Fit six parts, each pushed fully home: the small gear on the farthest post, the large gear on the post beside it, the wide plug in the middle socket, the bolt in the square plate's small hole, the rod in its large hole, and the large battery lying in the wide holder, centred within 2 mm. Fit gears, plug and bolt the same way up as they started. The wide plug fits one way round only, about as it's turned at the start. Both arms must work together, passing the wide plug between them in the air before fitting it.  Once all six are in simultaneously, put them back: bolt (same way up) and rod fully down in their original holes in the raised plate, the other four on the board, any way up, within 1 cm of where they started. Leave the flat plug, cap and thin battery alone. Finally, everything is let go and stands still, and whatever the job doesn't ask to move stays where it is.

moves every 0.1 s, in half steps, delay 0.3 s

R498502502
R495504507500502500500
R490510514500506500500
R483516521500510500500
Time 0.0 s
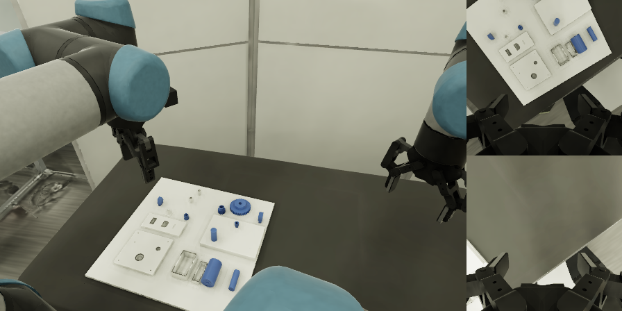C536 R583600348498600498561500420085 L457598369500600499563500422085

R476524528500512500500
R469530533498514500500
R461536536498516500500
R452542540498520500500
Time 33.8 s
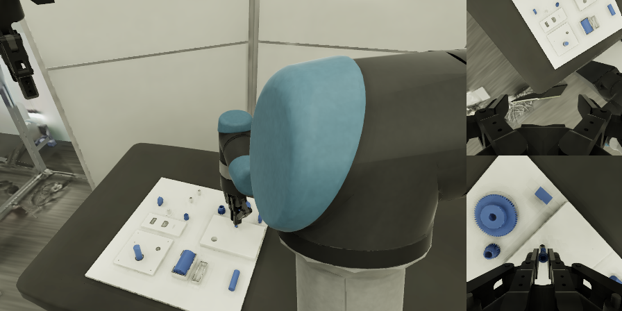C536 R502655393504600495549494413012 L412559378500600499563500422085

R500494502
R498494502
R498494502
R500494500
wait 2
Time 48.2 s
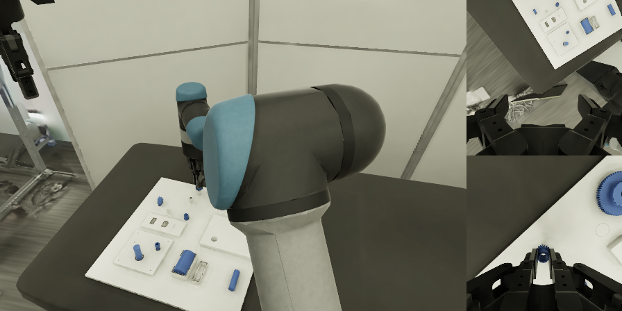C536 R478659429500600500548500412014 L412559378500600499563500422085

hold
R500504500
R500506500
R500508500
R500508498
R500508498
R500506500
R500506500
R500506500
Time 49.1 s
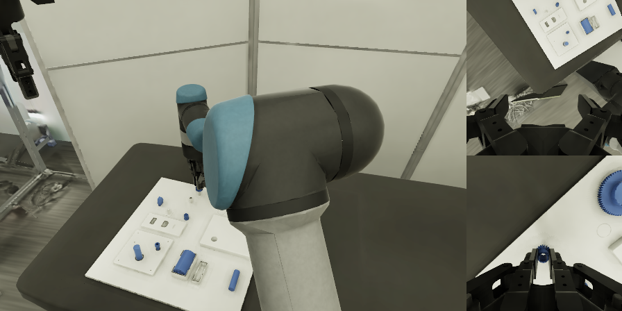C536 R478660429500600500548500412014 L412559378500600499563500422085

R500504500
R500504500
R500506500
R500508500
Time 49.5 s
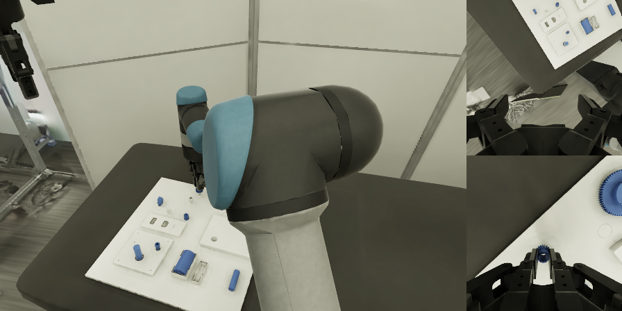C536 R478661429500600500548500412014 L412559378500600499563500422085

R500508500
R500508500
R500508500
R500508500
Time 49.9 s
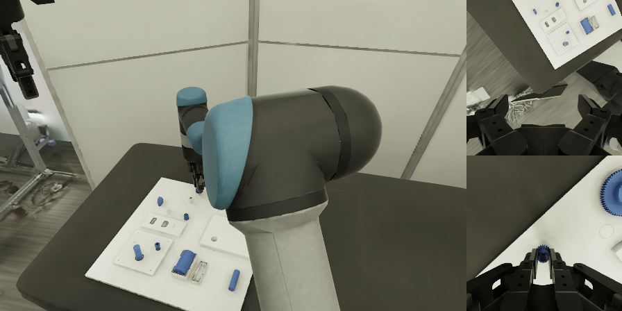C536 R477662429500600500548500412014 L412559378500600499563500422085

R500506500
R500506498
R500506498
R500504498
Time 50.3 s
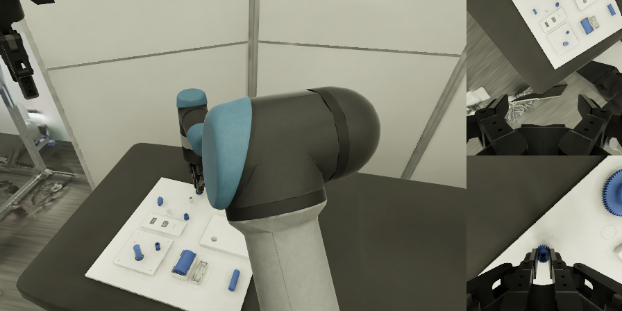C536 R477663429500600500548500412014 L412559378500600499563500422085

R500504500
R500506500
R500506500
R500506500
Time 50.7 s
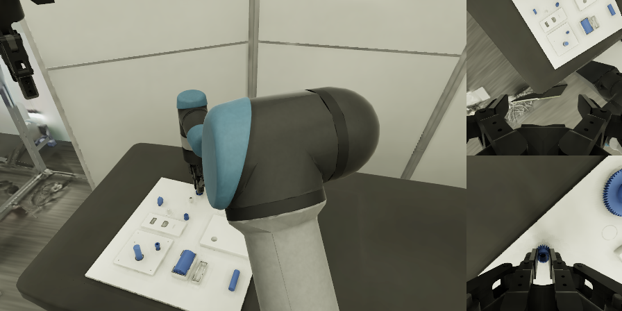C536 R477664429500600500548500412014 L412559378500600499563500422085

R500506500
R500504498
R500504498
hold
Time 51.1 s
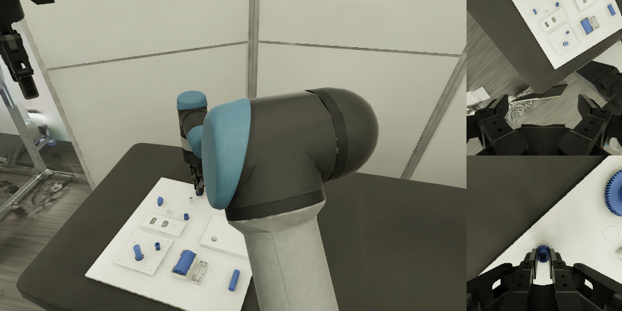C536 R477665429500600500548500412014 L412559378500600499563500422085

R500502500
hold
hold
hold
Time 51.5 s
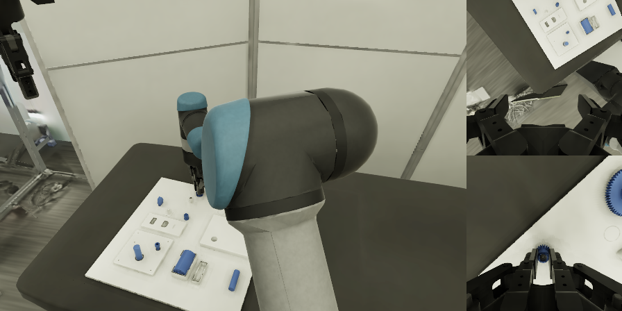C536 R477665429500600500548500412014 L412559378500600499563500422085

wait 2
R500500500500500498518
R500498500500500498518
R500498500500500500518
R500498500500500500508
R500488502
R500476502
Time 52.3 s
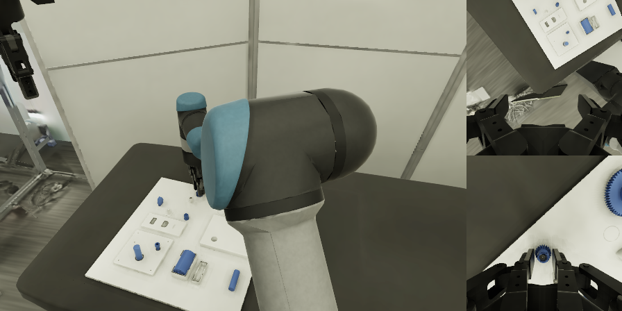C536 R477666429501600499548499412028 L412559378500600499563500422085

R515456496502516502516
R530436487502530502516
R527448490502526502514
R510472498500510500500
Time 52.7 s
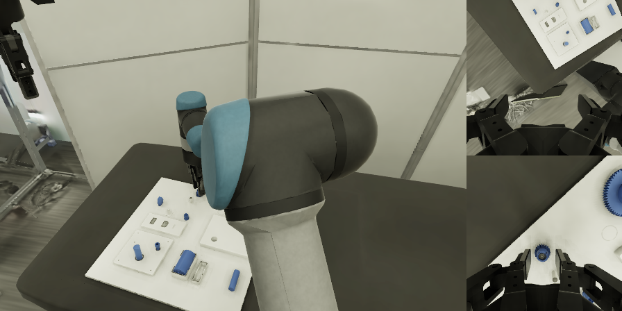C536 R478664429501600499548499412033 L412559378500600499563500422085

R500492502
R500494502
R500496502
R500494502
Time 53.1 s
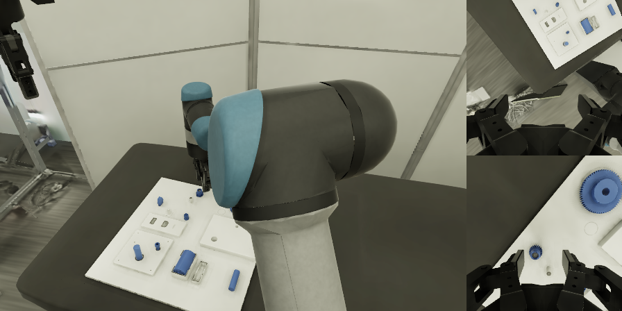C536 R481658427500600499537499407048 L412559378500600499563500422085

R500494502
R500496500
hold
R517500495
R560508482
R611520460
R638526440
R631526433
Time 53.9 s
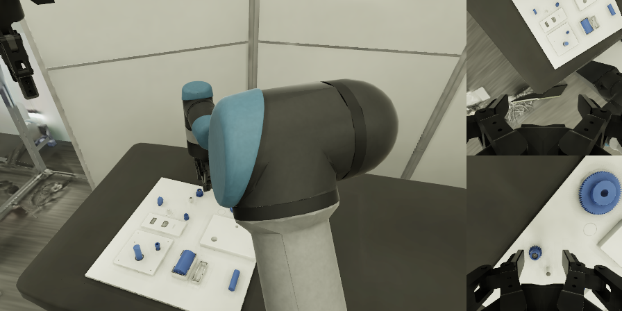C536 R485658426500600499537499407048 L412559378500600499563500422085

R591518447
R543508475
R511502494
hold
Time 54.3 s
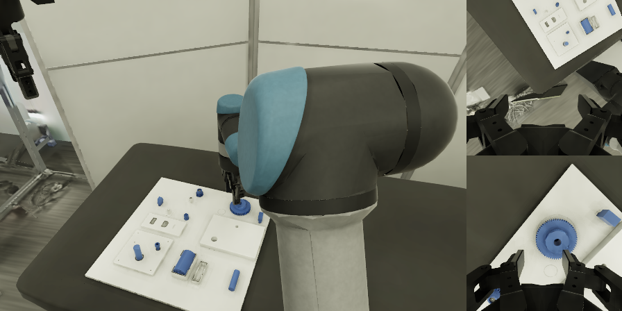C536 R507662416500600499537499407048 L412559378500600499563500422085

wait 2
R500506500
R500512500
R502516500
R502518498
R502516498
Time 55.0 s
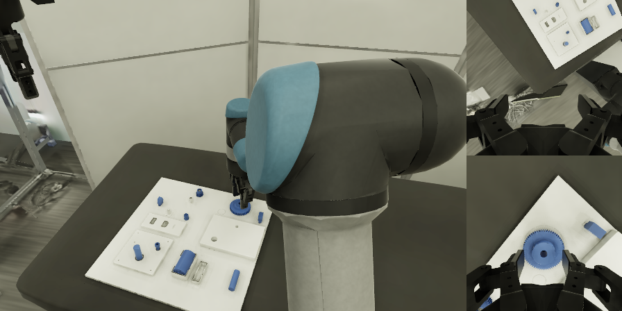C536 R509663415500600500537500407048 L412559378500600499563500422085

R500514498
R499512496
R499510496
R499510496
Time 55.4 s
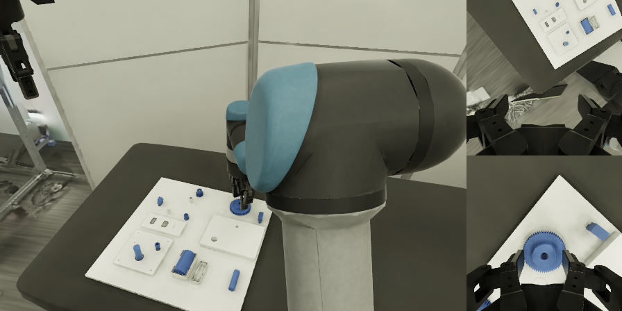C536 R509664415500600500537500407048 L412559378500600499563500422085

R500508498
R500508498500500500460
R500506498500500500460
R500504498500500500460
